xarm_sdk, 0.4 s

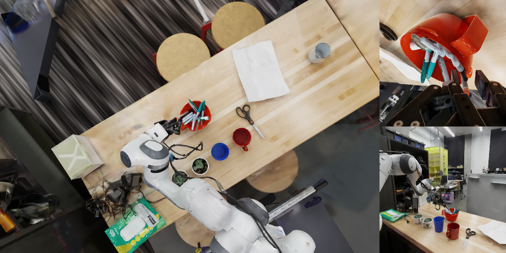R 691 47 106, 10 -72 -68, 67 55 -49, 28. Camera 544 82 1439, 7 -5 -100, -55 -83 0
arm.set_servo_cartesian([691.4, 46.9, 106.4, -144.4, 33.1, 150.7])
arm.set_gripper_position(272)

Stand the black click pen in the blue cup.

arm.set_servo_cartesian([689.2, 47.1, 106.4, -144.4, 33.1, 150.9])
arm.set_gripper_position(268)
